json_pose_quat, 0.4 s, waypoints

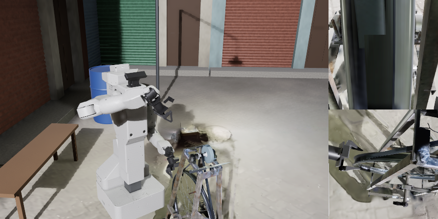R 636 -48 1163, 4 56 -83, 100 -7 0, 89. L 535 112 633, 83 -18 -53, -21 -98 0, 83. Base. Head 0 41. Camera 2045 -982 1840, -79 51 -34, 54 84 0
{"right": {"position": [0.636, -0.048, 1.163], "rotation": [0.199, -0.700, -0.652, -0.213], "gripper": 0.089}, "left": {"position": [0.535, 0.112, 0.633], "rotation": [0.052, 0.870, -0.089, 0.483], "gripper": 0.083}, "base": [0.000, 0.000, 0.000], "head": [0.000, 0.714]}

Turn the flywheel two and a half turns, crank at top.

{"right": {"rotation": [0.202, -0.701, -0.652, -0.208], "gripper": 0.090}, "left": {"position": [0.518, 0.115, 0.596], "rotation": [0.061, 0.817, -0.083, 0.567], "gripper": 0.084}}
